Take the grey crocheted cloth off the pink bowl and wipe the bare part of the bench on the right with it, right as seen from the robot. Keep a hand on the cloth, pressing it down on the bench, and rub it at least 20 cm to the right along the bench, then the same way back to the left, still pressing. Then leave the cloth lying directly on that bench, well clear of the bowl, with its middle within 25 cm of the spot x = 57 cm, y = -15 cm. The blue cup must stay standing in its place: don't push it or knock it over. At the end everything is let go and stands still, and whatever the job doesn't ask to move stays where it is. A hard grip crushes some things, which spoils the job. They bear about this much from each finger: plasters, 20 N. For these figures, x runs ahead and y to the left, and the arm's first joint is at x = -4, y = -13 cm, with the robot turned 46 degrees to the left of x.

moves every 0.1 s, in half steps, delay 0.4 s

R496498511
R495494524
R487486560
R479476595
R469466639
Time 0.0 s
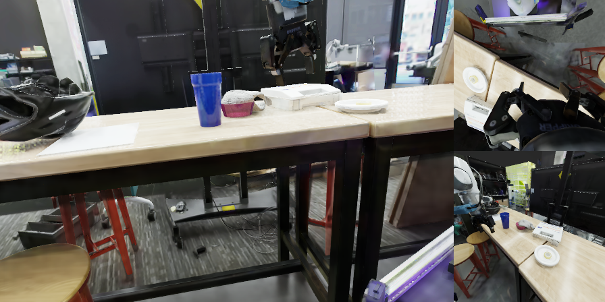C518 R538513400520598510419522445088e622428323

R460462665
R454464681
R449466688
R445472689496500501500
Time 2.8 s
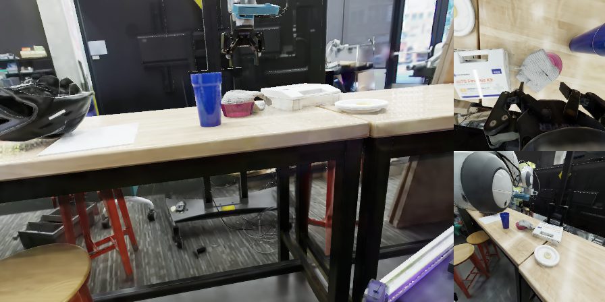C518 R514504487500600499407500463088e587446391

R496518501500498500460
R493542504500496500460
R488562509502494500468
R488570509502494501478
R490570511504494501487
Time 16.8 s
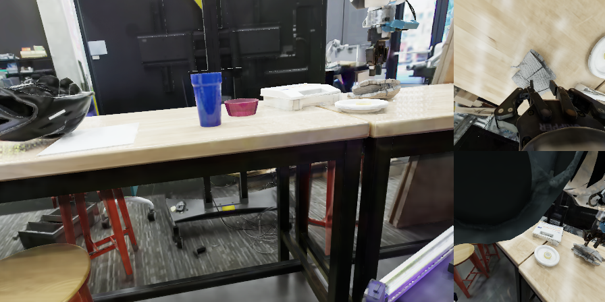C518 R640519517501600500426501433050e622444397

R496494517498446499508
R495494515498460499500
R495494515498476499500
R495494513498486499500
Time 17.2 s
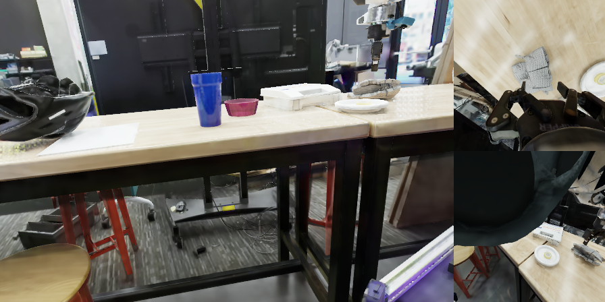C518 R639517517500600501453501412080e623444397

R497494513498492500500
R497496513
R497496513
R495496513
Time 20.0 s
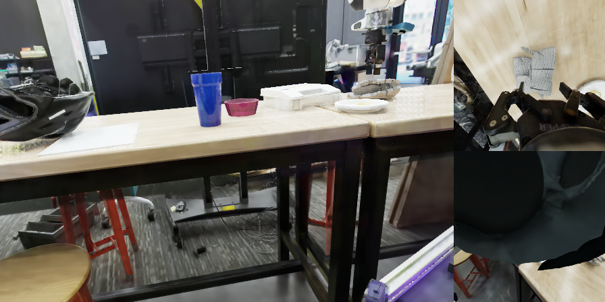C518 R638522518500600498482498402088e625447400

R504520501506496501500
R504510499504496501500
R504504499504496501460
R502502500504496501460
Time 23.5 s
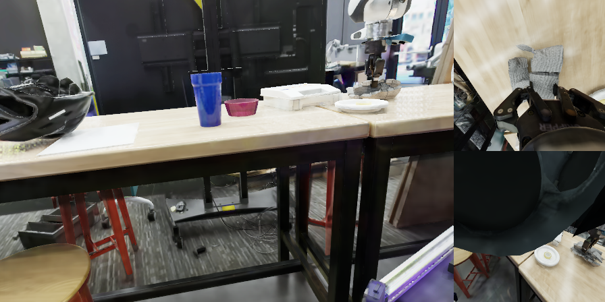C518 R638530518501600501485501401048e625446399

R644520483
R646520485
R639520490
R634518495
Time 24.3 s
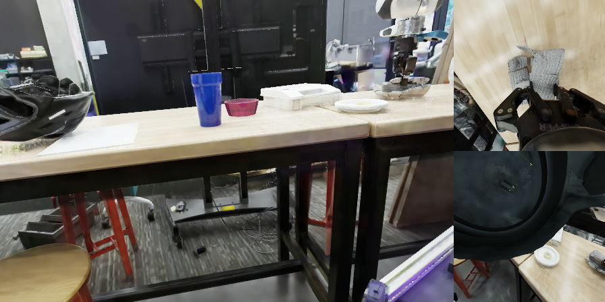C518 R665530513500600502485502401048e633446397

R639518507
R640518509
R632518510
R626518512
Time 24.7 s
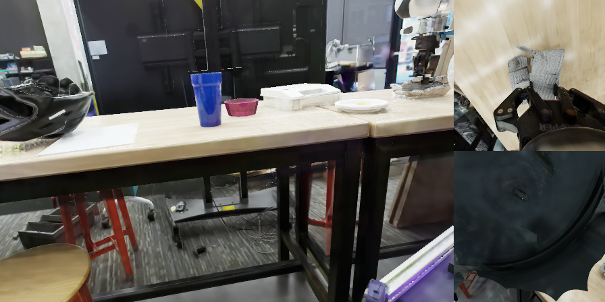C518 R683530510500600501485501401048e639449399

R600518516
R576518517
R548516520
R531516519
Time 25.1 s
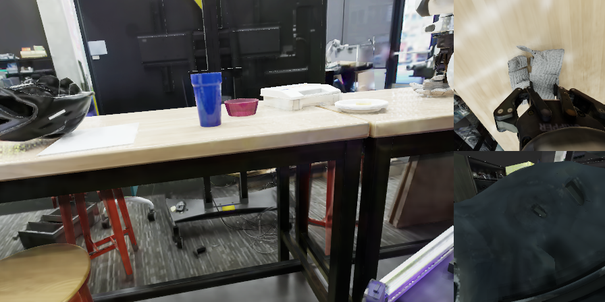C518 R701530508500600501485501401048e646455401

R511516520
R499516521
R467516524
R436516527
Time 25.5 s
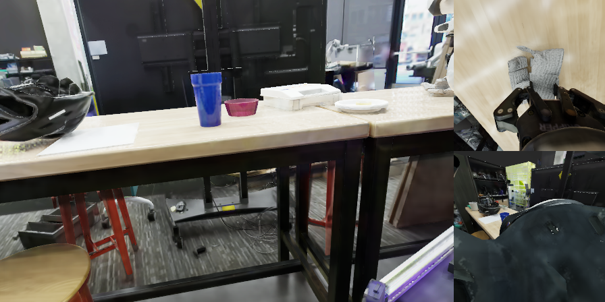C518 R710530508499600500485500401048e651461403

R401516531
R368516535
R342516535
R331520531
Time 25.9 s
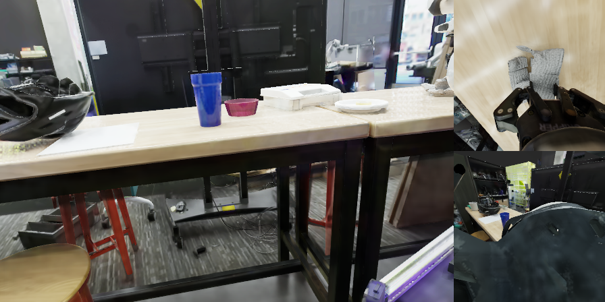C518 R710530508499600500485500401048e651462404

R327520524
R328522519
R329524517497504505490
R329524517497504505490
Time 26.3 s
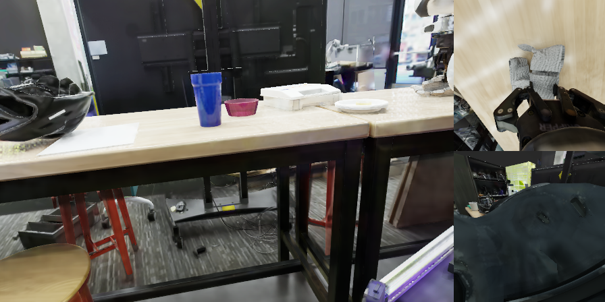C518 R698530511502600501486501401048e646457403

R331524517497504505490
R332526519499504504490
R330526519499504504490
R330528519499502504490
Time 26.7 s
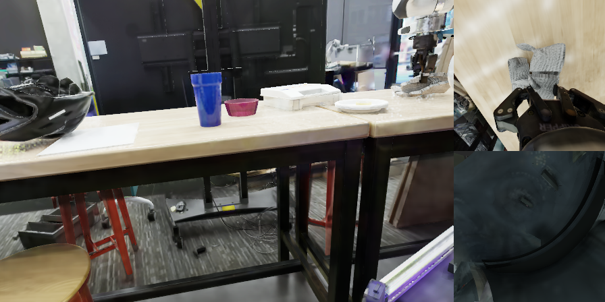C518 R679529514502600501486501401048e638451401

R334528520499502504490
R340528519499504504490
R364522517499504504490
R387516516499504504490
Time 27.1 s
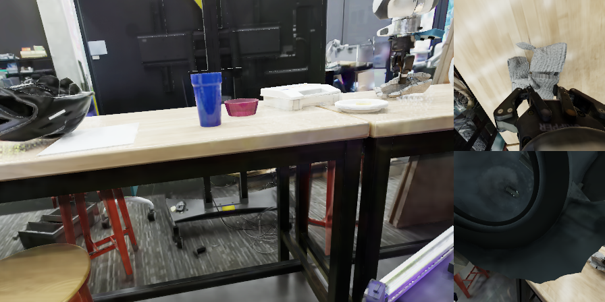C518 R661529516502600500486501401048e632448400

R413506514499504504490
R433498511499504504490
R449498510499504504490
R459498508499504504490
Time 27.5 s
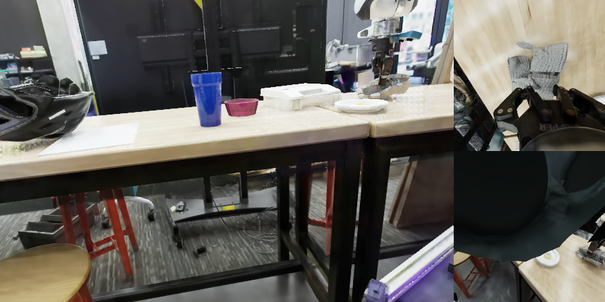C518 R646529518502600500487501401048e627447399

R465498508499504504490
R469498507499506504490
R471498507499506504490
R471498507499506504490
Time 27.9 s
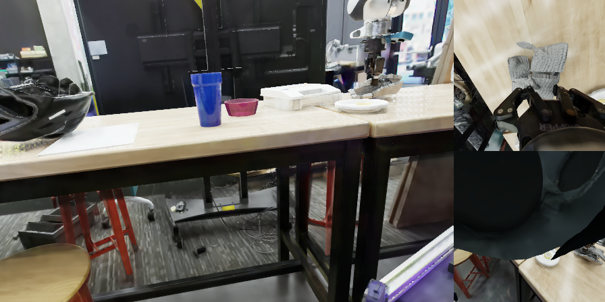C518 R638529518502600500487500401048e625446400

R473498506
R479498507
R489498505
R499498504
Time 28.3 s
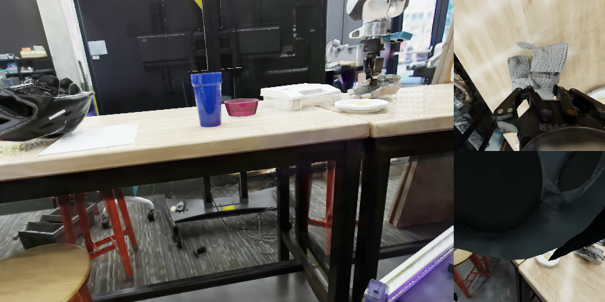C518 R637529519502600500486500401048e625446400

R505498505
R510498506
R512498506
R512498506
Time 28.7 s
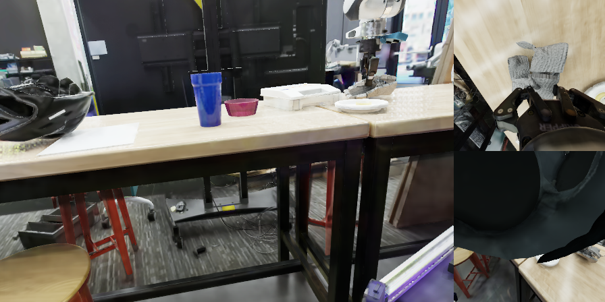C518 R633529519500600500485500401048e624447400

R509498504
R509498504
R509498502
R506498501
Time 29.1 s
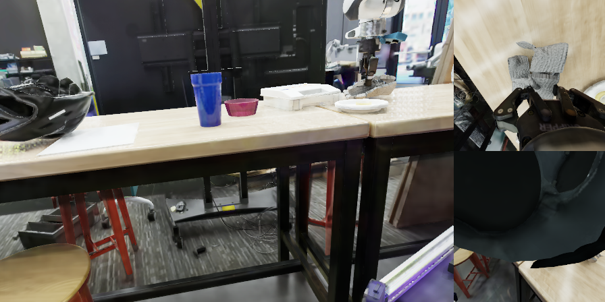C518 R633529519499600499484499401048e624447400

R504498501
hold
hold
hold
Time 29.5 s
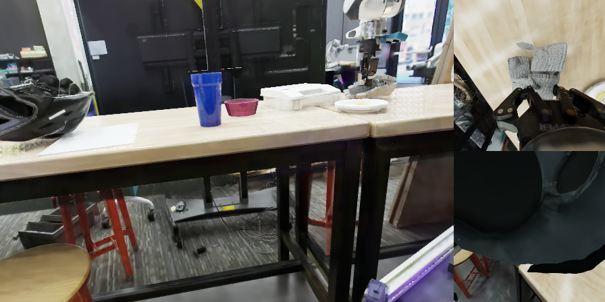C518 R634529519499600499484499401048e624447401

hold
R502498500500498498536
R502496500500498498536
R502494500500498498536
R501492498500498498528
R501490498500498498520
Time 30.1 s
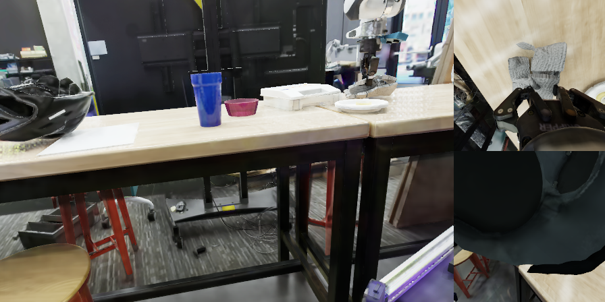C518 R634529520499600500484499401048e624447401

R501488496500500498511
R501466494
R501446494
R499414488
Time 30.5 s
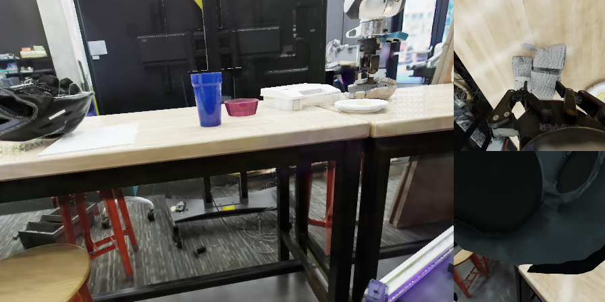C518 R634528520500600500485500401077e624447401

R498388482
R495380470
R491382461
R491408461
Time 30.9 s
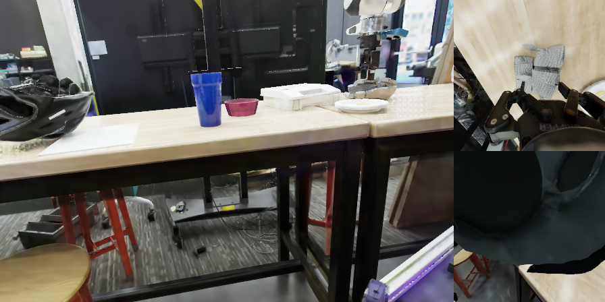C518 R634524521500600500485500401084e624447401

R492436465
R494466475
R496488482
R497498486
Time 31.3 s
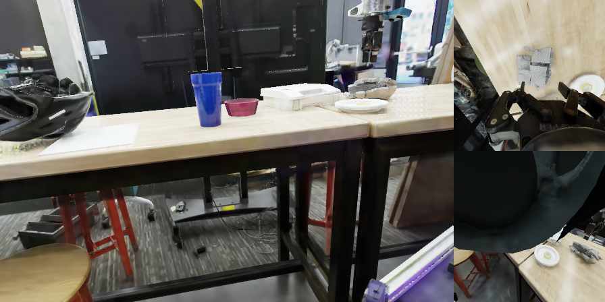C518 R634508518500600501485501401084e624445398

R495500489
R495498489
R495498489
R496498491
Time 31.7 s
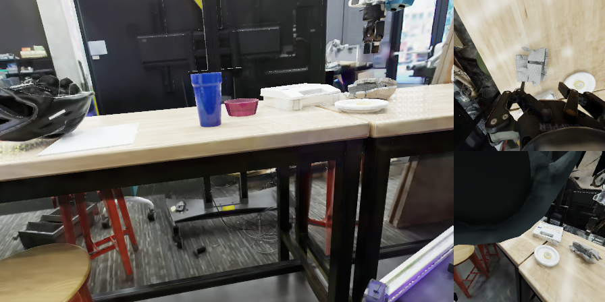C518 R634502516501600501485501401084e623443396

R496498493
R497498495
R497498495
R497500495
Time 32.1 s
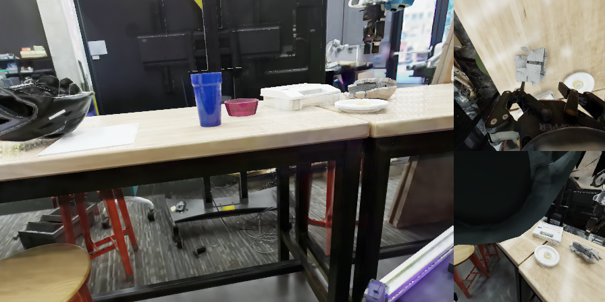C518 R633502515500600500485500401084e623443396

R499500496
hold
hold
hold
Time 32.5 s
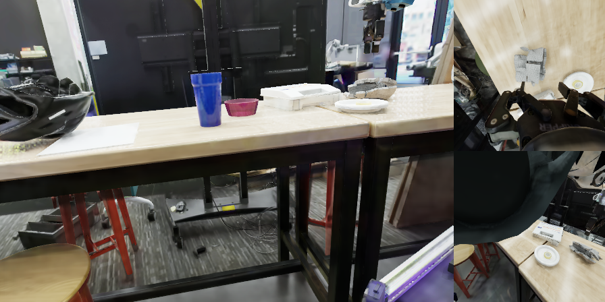C518 R633501515500600500485500401084e623443396

hold
hold
hold
hold
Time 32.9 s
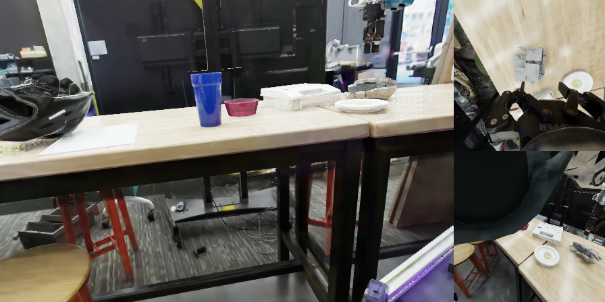C518 R633501514500600500485500401084e623443396

hold
hold
hold
hold
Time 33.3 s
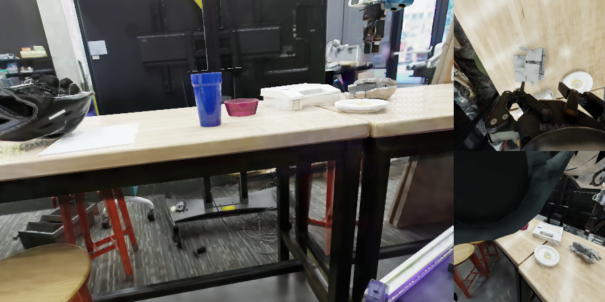C518 R633501514500600499485500401084e623443395

hold
hold
hold
hold
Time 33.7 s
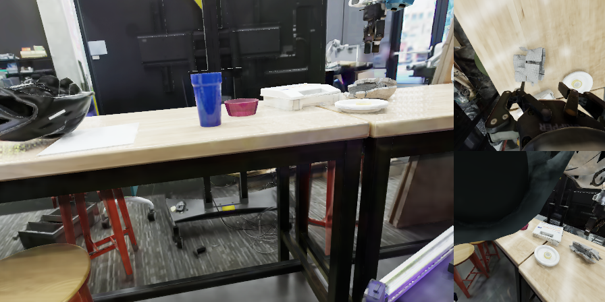C518 R633501514500600499484500401084e623443395

done
